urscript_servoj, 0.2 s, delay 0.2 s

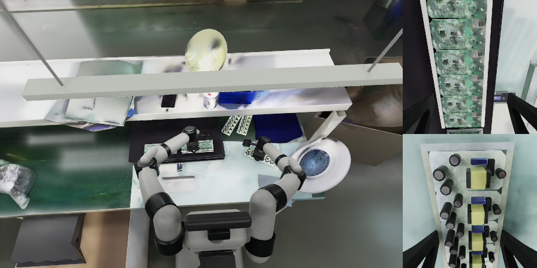R joints -44 40 -58 -67 0 38 -53, 467 -329 15, -2 -2 -100, 88 -48 -1, 63. L joints -61 19 -71 -73 -1 43 -64, 507 58 120, -2 -5 -100, -100 0 2, 79. Camera -114 50 1323, 50 -3 -87, -7 -100 0
servoj([-0.7621, 0.7020, -1.0205, -1.1725, -0.0015, 0.6705, -0.9167]) # right
rq_move(77) # right
servoj([-1.0667, 0.3247, -1.2336, -1.2816, -0.0221, 0.7537, -1.1084]) # left
rq_move(32) # left

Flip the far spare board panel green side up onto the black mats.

servoj([-0.8190, 0.9090, -1.0277, -1.4128, 0.1907, 0.5900, -0.9179]) # right
rq_move(89) # right
servoj([-1.0365, 0.5497, -1.1623, -1.4749, 0.1286, 0.6362, -1.0296]) # left
rq_move(29) # left
